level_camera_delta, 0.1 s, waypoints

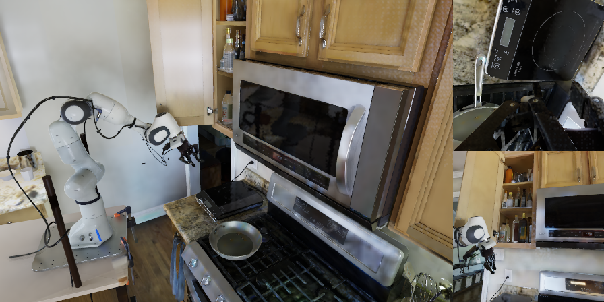R -175 739 1493, 48 87 11, 60 -42 68, 37. Camera 1078, 0 41 91, 100 0 0

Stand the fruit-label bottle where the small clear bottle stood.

R511494508515508512499
